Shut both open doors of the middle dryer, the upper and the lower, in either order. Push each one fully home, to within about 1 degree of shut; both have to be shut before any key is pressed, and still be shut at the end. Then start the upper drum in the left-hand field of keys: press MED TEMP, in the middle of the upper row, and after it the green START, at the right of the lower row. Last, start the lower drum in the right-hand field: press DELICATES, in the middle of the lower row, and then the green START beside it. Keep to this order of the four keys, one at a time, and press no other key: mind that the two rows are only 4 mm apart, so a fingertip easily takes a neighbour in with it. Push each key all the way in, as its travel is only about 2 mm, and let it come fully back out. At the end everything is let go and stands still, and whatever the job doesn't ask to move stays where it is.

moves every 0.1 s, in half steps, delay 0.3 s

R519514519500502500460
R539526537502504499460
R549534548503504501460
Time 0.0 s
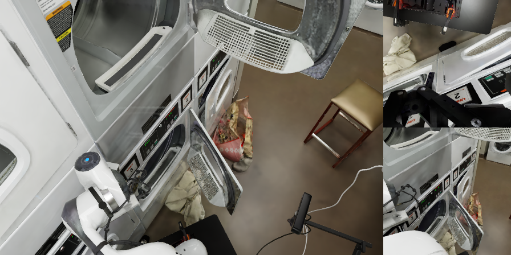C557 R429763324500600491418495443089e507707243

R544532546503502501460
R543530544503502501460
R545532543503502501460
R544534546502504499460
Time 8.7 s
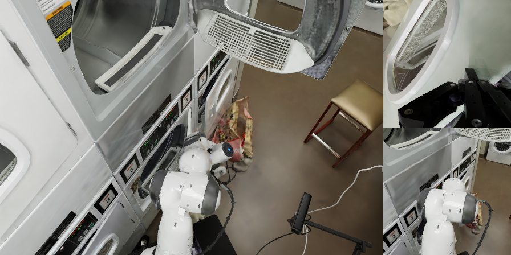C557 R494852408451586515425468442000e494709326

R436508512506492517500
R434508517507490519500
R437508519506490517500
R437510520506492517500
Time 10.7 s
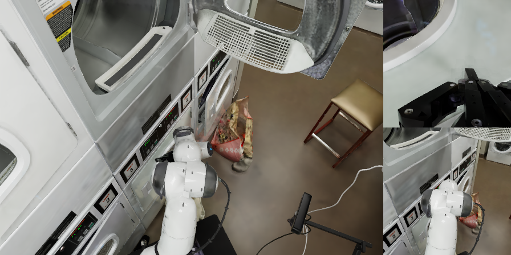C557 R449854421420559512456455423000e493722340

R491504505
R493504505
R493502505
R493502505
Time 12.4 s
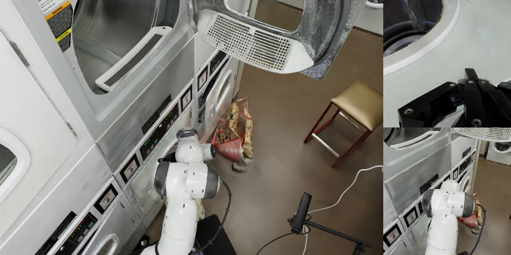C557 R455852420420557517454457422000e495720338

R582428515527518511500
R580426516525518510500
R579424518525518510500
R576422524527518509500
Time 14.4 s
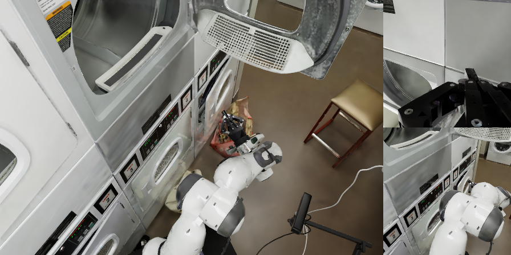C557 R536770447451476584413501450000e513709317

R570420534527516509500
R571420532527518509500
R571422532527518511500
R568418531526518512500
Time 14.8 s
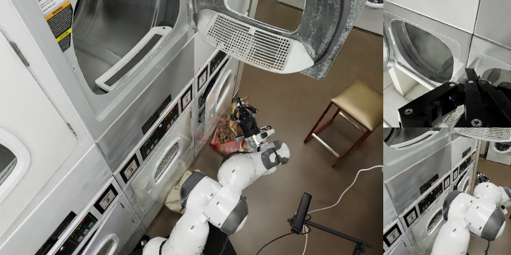C557 R551753453465456583407503462000e516712319

R571418532527518509500
R572418529525518510500
R570420530525516510500
R565424528525516510500
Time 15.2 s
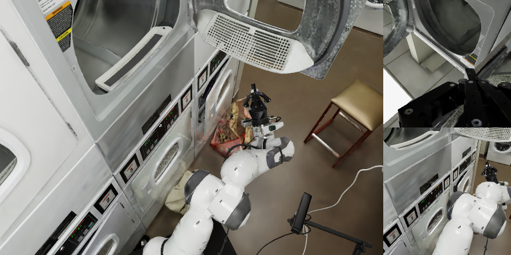C557 R566735459480438576403502476000e519716323

R562426524524516508500
R554436521515512507500
R547440519508506504500
R526466512
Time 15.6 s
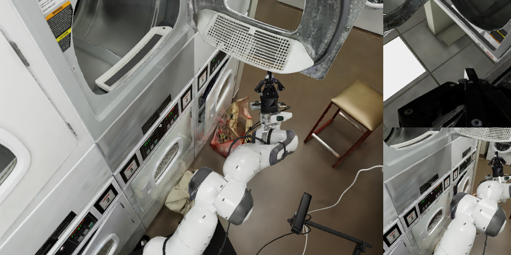C557 R581718464493424565401499489000e522722328

R508494505e513510500
R496512501e509504497
R497504499
hold
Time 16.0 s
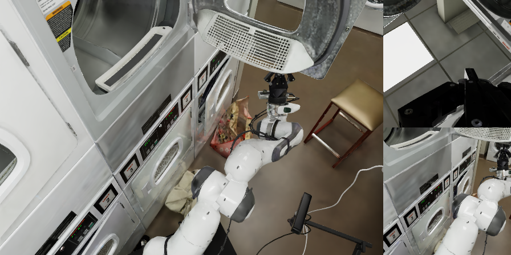C557 R589708466498420560400497493000e524726330

R495502504
hold
hold
hold
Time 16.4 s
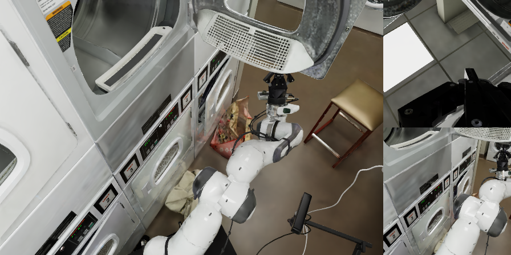C557 R588709466498420560400497493000e525726330

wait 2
R503478509
R509456520
R509442518
R503448509
R494468489e505484479
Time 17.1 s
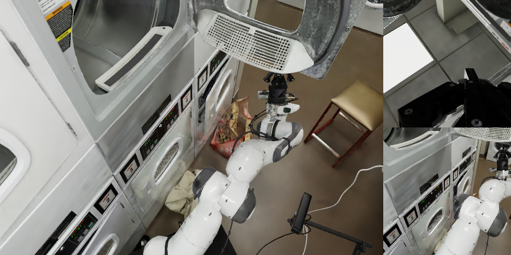C557 R589706467498420560400497493000e525726330

R488476479e502472470
R484490467
R482500468
R476504468502498499500
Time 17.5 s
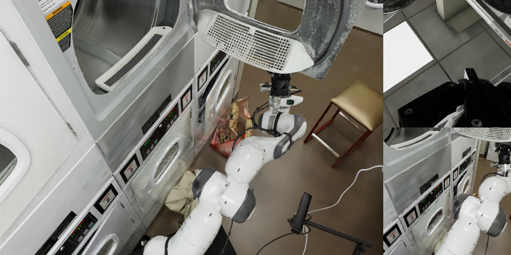C557 R589697468498420560400497492000e525725329

R478502463503496497500
R471500449502492493500
R461496438501488491500
R473496454501492496500
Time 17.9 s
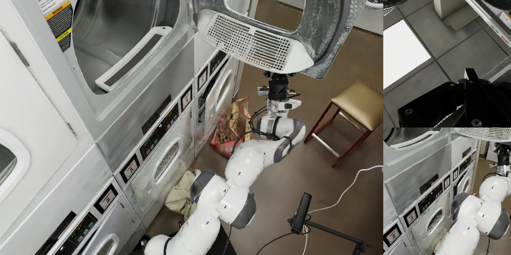C557 R585696462497420560400498491000e523719323

R472498459501492496500
R461502457502490493500e491478469
R453502440501488491500
R452500438499490492500
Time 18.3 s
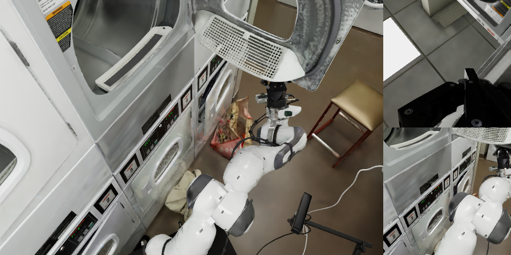C557 R579696452489420559401502485000e520713317

R447500447500488494500
R445502448502488493500
R445502448501488491500
R446502451501490491500
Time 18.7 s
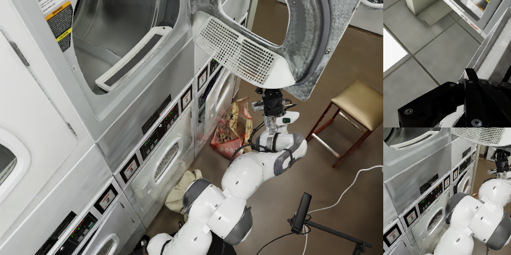C557 R570696442480421558403508477000e517708311

R443500453501490491500
R440500456501488491500
R438502457501488491500
R441502460502488493500
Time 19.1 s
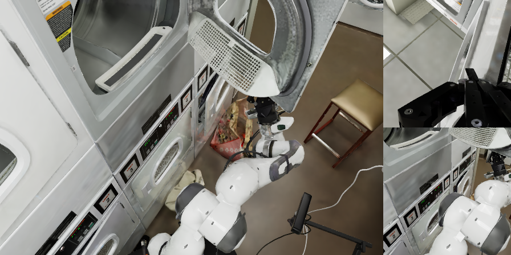C557 R558696432471422555406514469000e512703305

R440502462502488493500
R435500462501488491500
R436500464499488490500
R435500468499488492500
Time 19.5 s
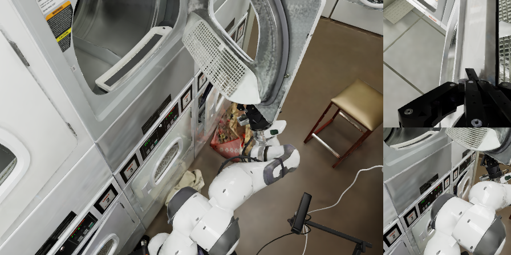C557 R546696424461423551410519461000e506700301

R434500471501488491500
R434502475501488491500
R431500478501488491500
R429498479501488491500
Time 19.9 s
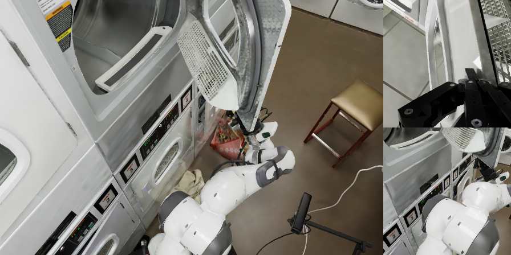C557 R532696417452426547415525453000e501698297

R429498481503488490500
R429498485503488490500
R429498487501488491500
R429498492501488491500
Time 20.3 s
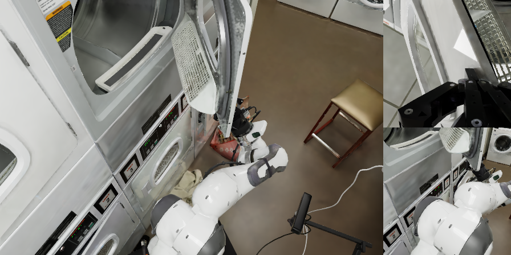C557 R518696413443429542422530445000e496696295

R429496492501488491500
R428496496501488491500
R429498498501488491500
R430498500501488491500
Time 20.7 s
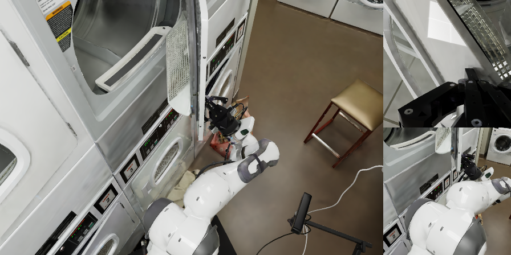C557 R503695411435433536430536438000e491695293

R429496504501488491500
R431496508501490491500
R430496512501490491500
R431498514501488491500
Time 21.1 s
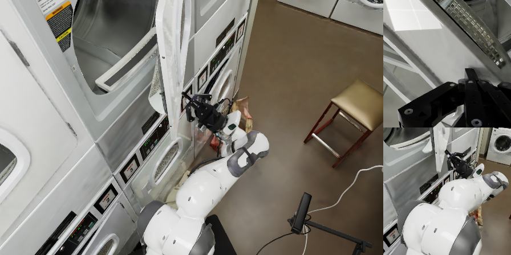C557 R488695410428437529438540432000e488695292

R431500516501488491500
R435500519503488490500
R433500522501488491500
R440500522501490491500
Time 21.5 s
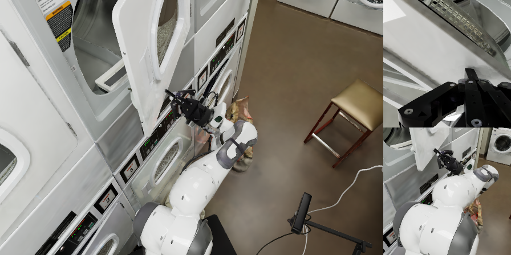C557 R473694412422442522447544427000e487695293

R443502525502490493500
R449502523502490493500
R468500518501494496500
R476500515501496497500
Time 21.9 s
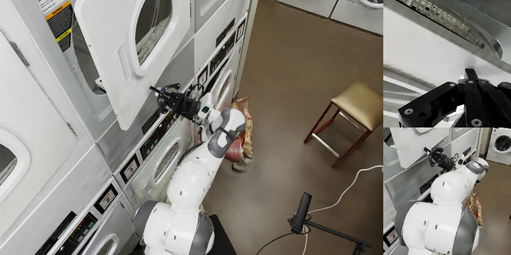C557 R460694416417447515456547424000e488696296

R475500513501496497500
R477500513
R481500513
R486500509
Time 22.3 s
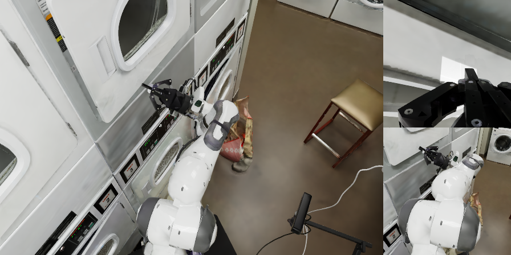C557 R453695419414449510461549422000e489696299

R484500508
R488500508
R492500507
R489500510
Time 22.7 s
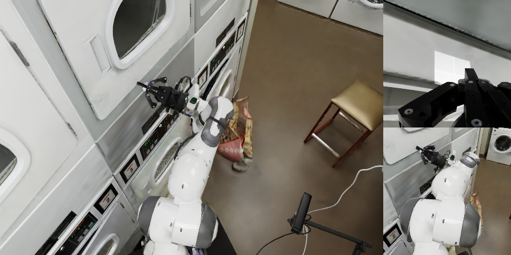C557 R448695421414450509463549421000e490697301

R486498509
R489498510
R489498510
R492498507
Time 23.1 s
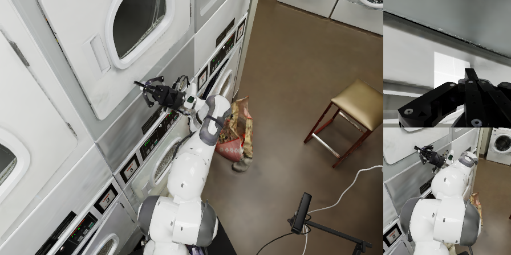C557 R446695422414450509463549421000e490697301

R492498507
R492498507
R492498507
R492498507
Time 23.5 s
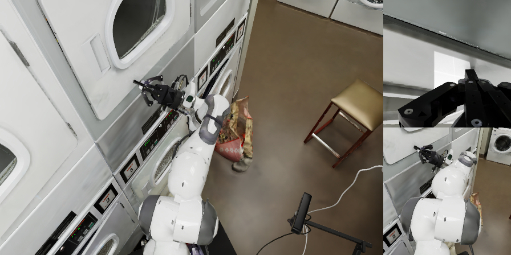C557 R446695423414450509463549421000e490697301

R492498507
R492498507
R492498507
R511498494
R532498482
R542526474493504492500
R540554475485506486500
R523560481485506486500
R517558488485506488500
R514566493485508486500
R514564493486508486500
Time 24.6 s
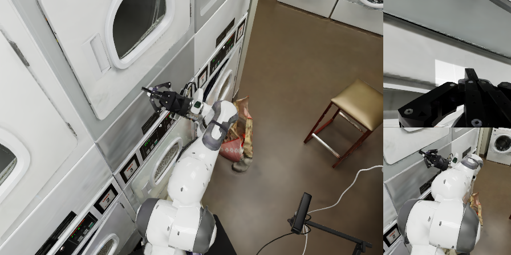C557 R453702419411456515463546419000e488696298

R510562492486506486500
R509566497484506485500
R508566497485508486500
R505566496485508486500
